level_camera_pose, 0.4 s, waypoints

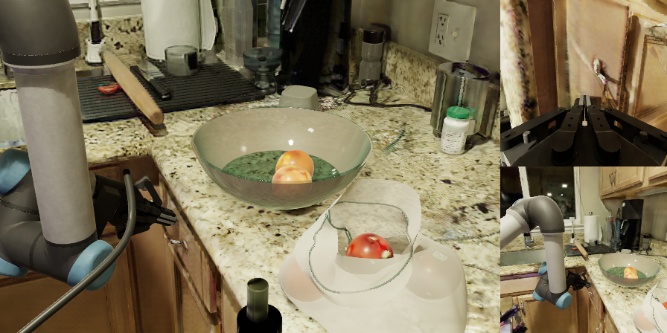R -155 575 912, 79 51 33, -47 86 -20, 1. Camera 488, 0 46 89, 100 0 0
R461644478579551533453586480001

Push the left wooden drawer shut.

R462644478579551533453586480000
